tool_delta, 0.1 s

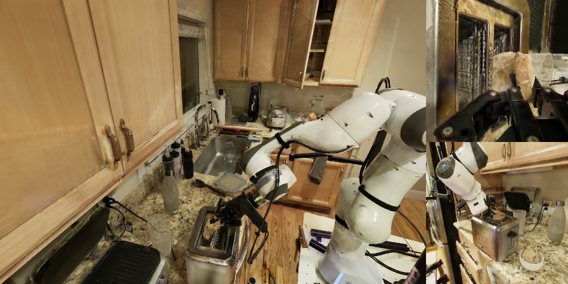R 6 617 578, -78 61 -10, -62 -78 10, 17. Camera 848, 0 43 90, 100 0 0

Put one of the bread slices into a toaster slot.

R494494525520500505501
